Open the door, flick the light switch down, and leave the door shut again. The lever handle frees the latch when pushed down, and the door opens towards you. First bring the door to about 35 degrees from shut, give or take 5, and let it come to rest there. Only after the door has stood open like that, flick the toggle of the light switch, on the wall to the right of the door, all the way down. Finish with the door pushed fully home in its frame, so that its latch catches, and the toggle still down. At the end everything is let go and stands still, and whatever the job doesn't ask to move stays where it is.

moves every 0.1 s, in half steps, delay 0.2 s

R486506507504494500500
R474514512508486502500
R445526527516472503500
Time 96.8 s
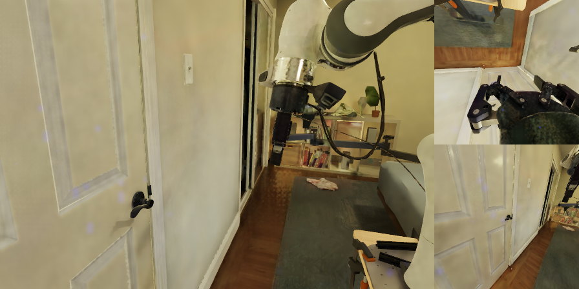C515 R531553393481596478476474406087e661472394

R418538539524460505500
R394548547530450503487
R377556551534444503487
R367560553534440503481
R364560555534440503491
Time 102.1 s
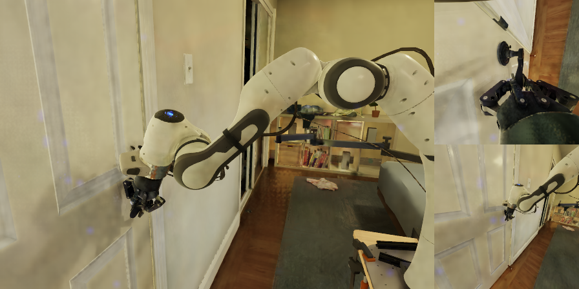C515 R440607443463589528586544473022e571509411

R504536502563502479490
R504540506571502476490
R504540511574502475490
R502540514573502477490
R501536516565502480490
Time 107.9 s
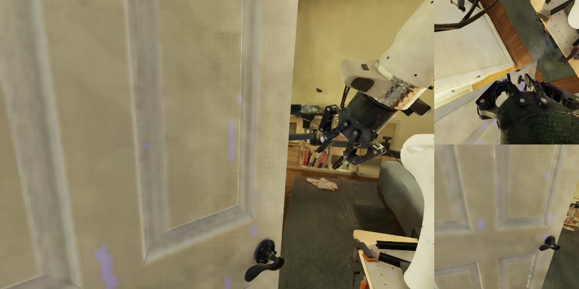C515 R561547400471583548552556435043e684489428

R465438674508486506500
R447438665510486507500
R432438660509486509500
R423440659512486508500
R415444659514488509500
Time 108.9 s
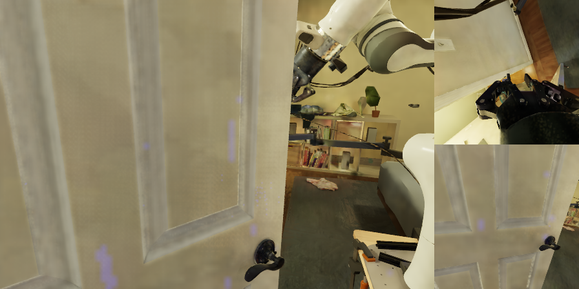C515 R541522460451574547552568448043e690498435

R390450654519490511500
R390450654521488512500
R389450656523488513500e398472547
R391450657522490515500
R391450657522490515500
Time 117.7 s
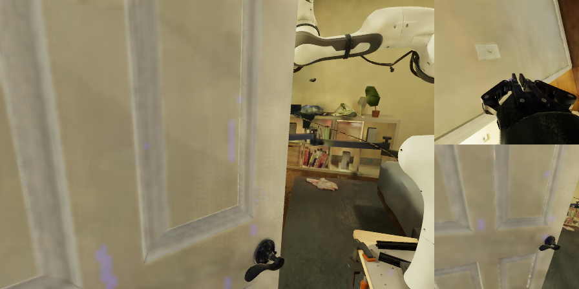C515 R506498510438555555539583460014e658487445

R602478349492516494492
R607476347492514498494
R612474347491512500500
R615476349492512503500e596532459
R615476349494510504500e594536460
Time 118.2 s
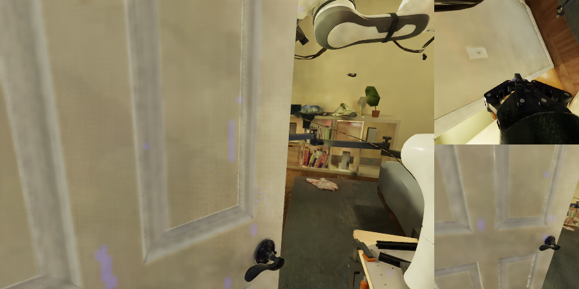C515 R523497481451563560541577451000e670483431

R615480349498510504500
R613484348500510504500
R610490346500510504500
R605494346501510507500
R596498346503510508500
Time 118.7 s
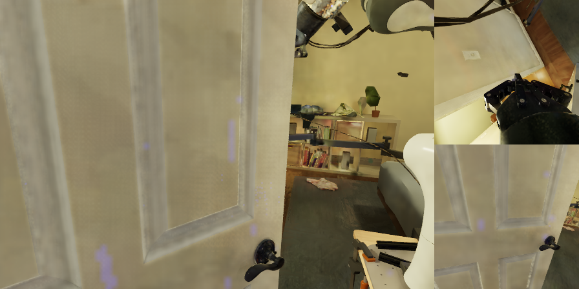C515 R541495452458566562539575447000e683486424

R590502346503510508500
R576510343506510507500e529510456
R561514341506510507500e515496450
R533524341506510507500
R506532341506510507500
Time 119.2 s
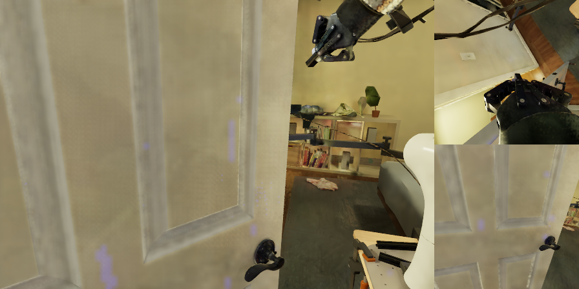C515 R557499421461565566535576446000e689489418

R460542353504510506500
R426548361505510504500
R389542393501510503500
R362536413496506503500
R356522448494504504500
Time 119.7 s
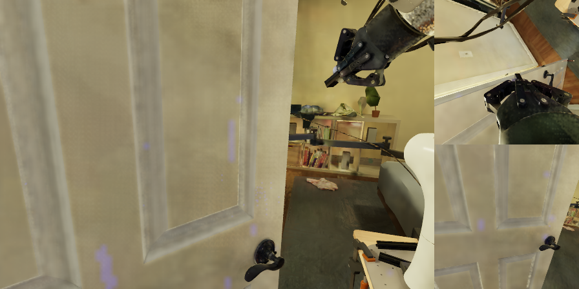C515 R556509395463560571531580448000e682482408

R364506474496502505500
R392486491497500507500
R416474500498498508500
R446466497498496510500
R467462491499496511500
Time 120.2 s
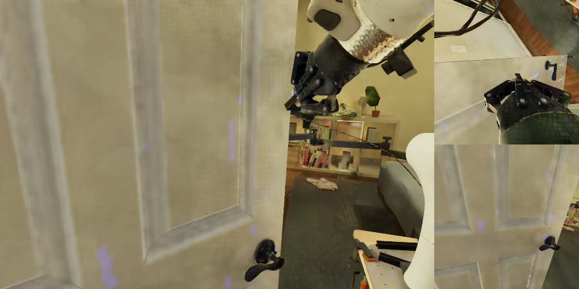C515 R535519389468563571531578445000e662473398

R479462488499494511500
R484462486499494511500
R486466487500494509500
R486466487500494509500
R490472489500496509500
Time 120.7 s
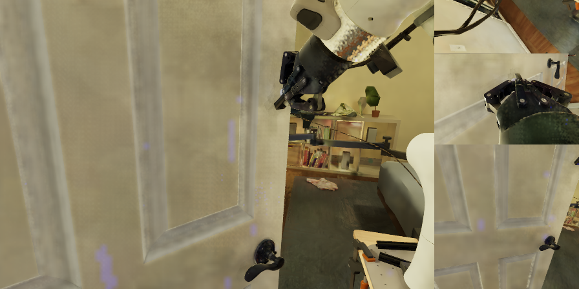C515 R531518390468563571530578445000e659472397

R495480491500496504500
R500490496
R504496497
R505500498
R504500500
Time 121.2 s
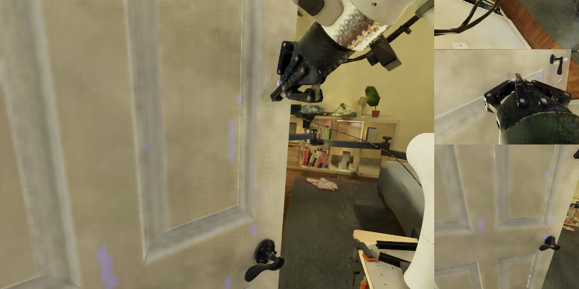C515 R529514389465562570528579445000e659472397

R504502502
R504502502
R503504504
R503504504
R503502504
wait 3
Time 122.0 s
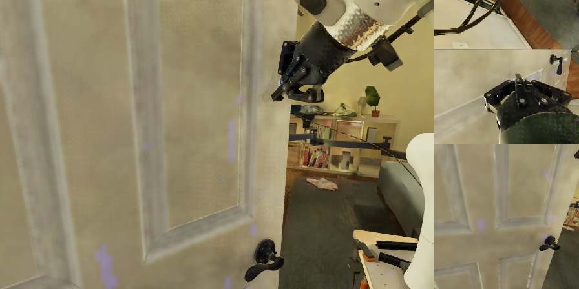C515 R529514388464562570528579445000e659472398

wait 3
R493502510
R487502518
R483502523
R480500524
R479502521
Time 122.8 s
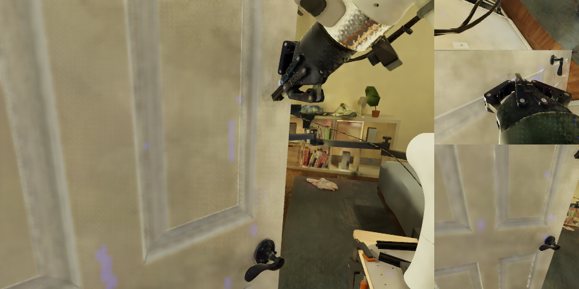C515 R529514390464561570529579446000e659472398

R480502519
R477502520499498502500
R477502520
R470504530499494502500
R464504538500494500500
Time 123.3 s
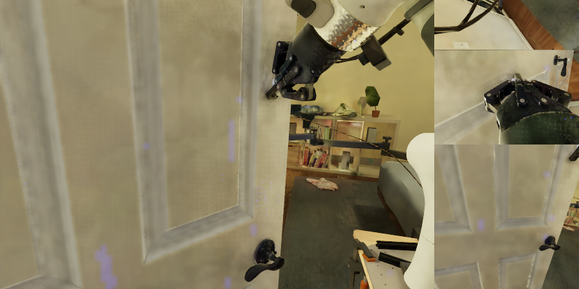C515 R527514393464561570528579446000e659472398

R454502556500492500500
R444502569498490499500
R431502582497488501500
R419502592499486502500
R405502604500486500500
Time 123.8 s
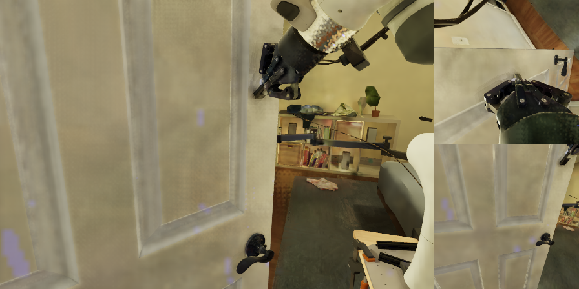C515 R521514400461561568531579447000e658472399

R394502609500484500500
R381506612501484498500
R370504612501484498500
R360502606501484498500
R352502603501484498500
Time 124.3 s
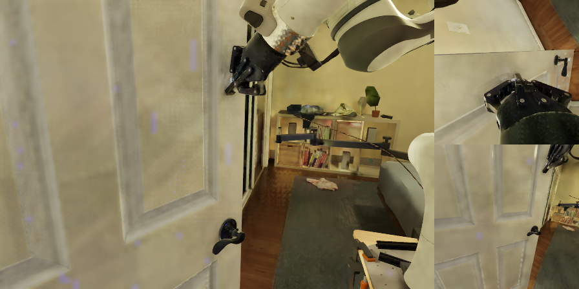C515 R506514419452561563537579451000e654471401

R346502598501484498500
R342502596500484500500
R342502587500484500500
R343502581498486499500
R347502572498486499500
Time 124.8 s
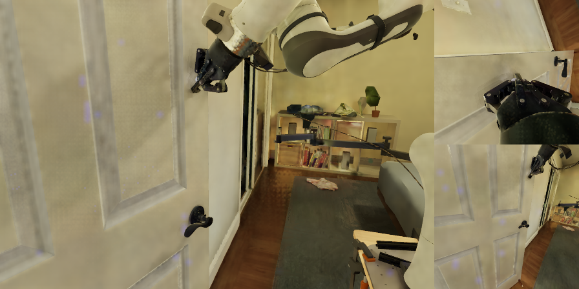C515 R484514438445561557543579456000e638470402

R350504565500486500500
R359504555500488500500
R366506550500490500500
R376506543500490500500
R382506540500490500500
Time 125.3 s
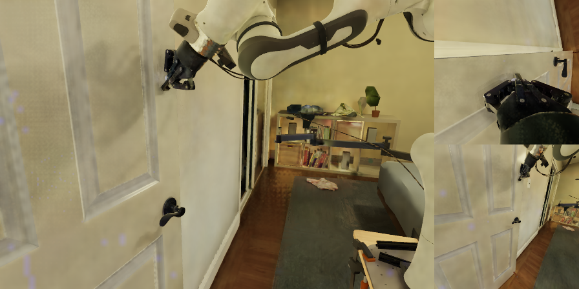C515 R462514450440562551547579461000e618473403

R393506534499492502500
R401508528497492501500
R412510523497494501500
R420512515497494501500
R433512511
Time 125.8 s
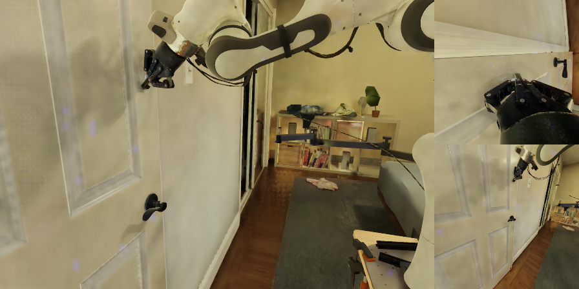C515 R447513457437561547550579465000e603478404

R442514506
R452514504
R457514502
R462516500496498500500
R464518501494498499500
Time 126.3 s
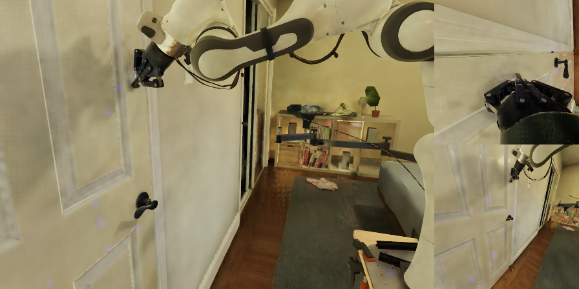C515 R440513460435560547550580467000e596483406

R467518500494498499500
R465518499494498499500
R465518499
R465518499
R470520499
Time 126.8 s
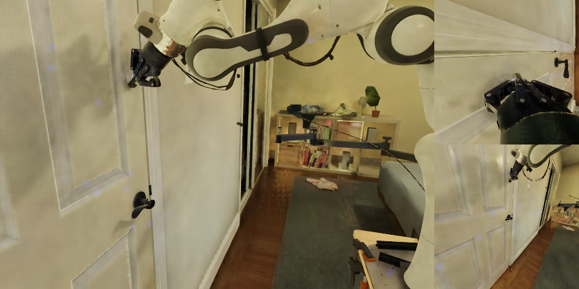C515 R438512461435560546551580467000e594484406

R475520497
R478522496495500497500
R479522497495500497500
R479522497495500497500
R479520497
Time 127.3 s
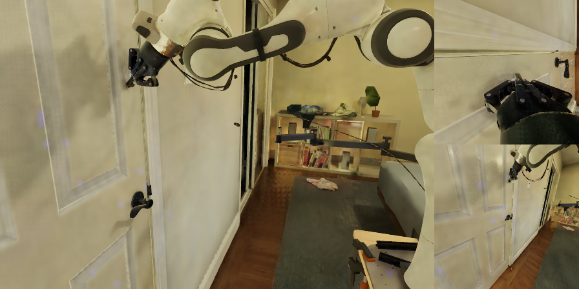C515 R436512461434560545551580468000e593485407

R479520497
R479520497
R497516488
R516510479
R552502460496500500529
R589492442496500500529
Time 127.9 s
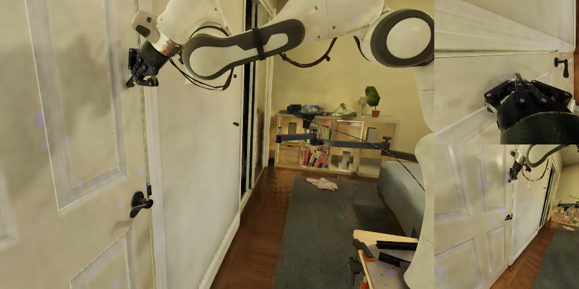C515 R436512461434561545551579467000e594485407

R616486431496500500540
R632484430494502499530
R623492441494502499521
R606504453494502499511
R576516469495504497500
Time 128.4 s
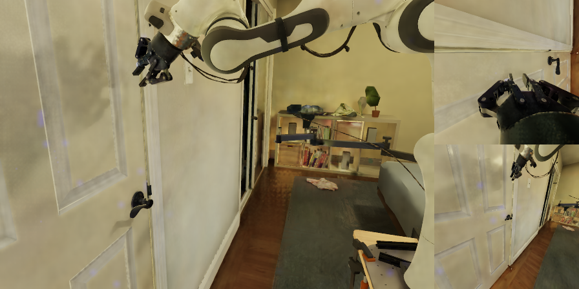C515 R447507453434560544551580469037e604478405

R551522482495504497500
R530524488496504498500
R519522491
R514518493
R512514493
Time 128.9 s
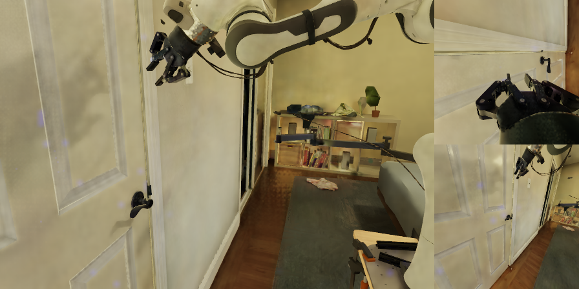C515 R457507449434561544552579468043e615474403

R511508494
R510502498
R506500501
R504498502
hold
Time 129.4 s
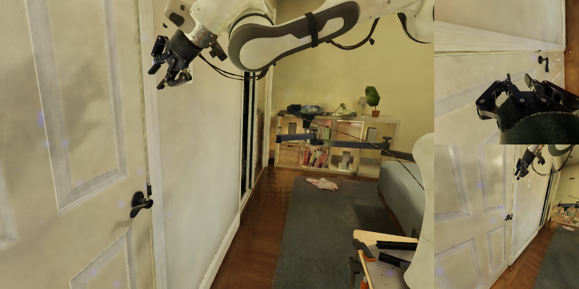C515 R458509448435562544552579466043e616473403

hold
hold
hold
hold
hold
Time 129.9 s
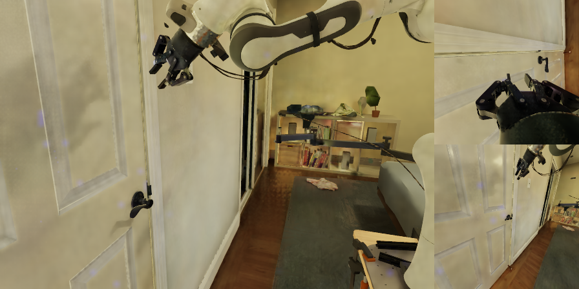C515 R459508448435562544551579466043e617473403

hold
hold
hold
hold
hold
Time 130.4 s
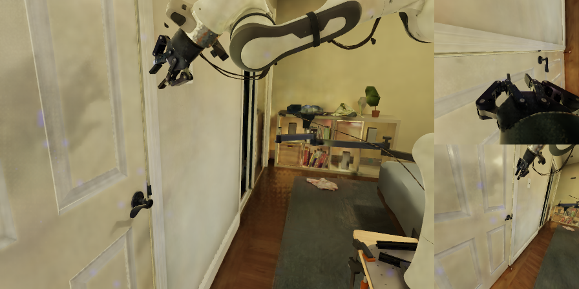C515 R459508448435562544551579466043e617473403

hold
hold
hold
hold
hold
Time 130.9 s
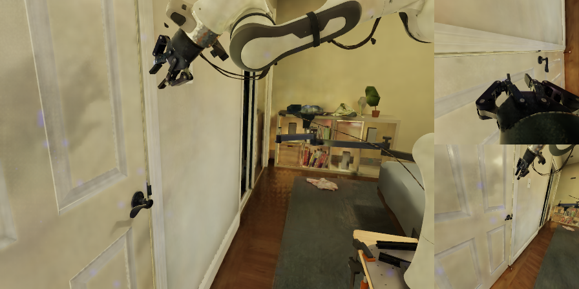C515 R459508448435562544551579466043e617473403

done
